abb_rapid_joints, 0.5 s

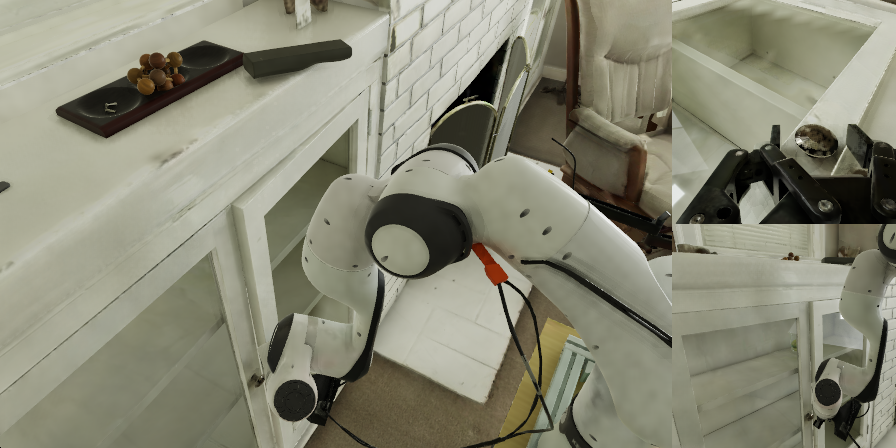R joints 4 59 8 -106 -112 140 98, 588 43 79, 49 -45 -75, -12 81 -57, 59. Camera 144 496 1088, 41 -62 -67, -83 -55 0
MoveAbsJ [3.9,59.0,7.7,-106.3,-112.3,139.8,98.1], vmax, fine, tool0;
g_MoveTo 59.1;

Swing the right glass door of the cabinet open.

MoveAbsJ [4.0,59.0,7.6,-106.1,-112.5,139.7,98.4], vmax, fine, tool0;
g_MoveTo 0.0;
